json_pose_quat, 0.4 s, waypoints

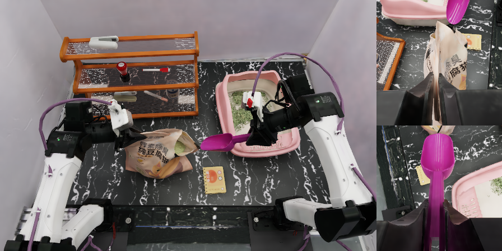R 191 -167 256, 8 75 -66, 97 -21 -12, 20. L 203 155 259, 27 -91 -32, -96 -25 -10, 7. Camera -166 10 934, 51 1 -86, 0 -100 -1
{"right": {"position": [0.191, -0.167, 0.256], "rotation": [0.298, -0.725, -0.552, -0.283], "gripper": 0.020}, "left": {"position": [0.203, 0.155, 0.259], "rotation": [0.325, 0.623, -0.519, 0.486], "gripper": 0.007}}

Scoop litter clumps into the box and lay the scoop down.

{"right": {"position": [0.182, -0.163, 0.261], "rotation": [0.318, -0.716, -0.555, -0.280], "gripper": 0.000}, "left": {"position": [0.200, 0.146, 0.270], "rotation": [0.329, 0.593, -0.533, 0.505], "gripper": 0.000}}
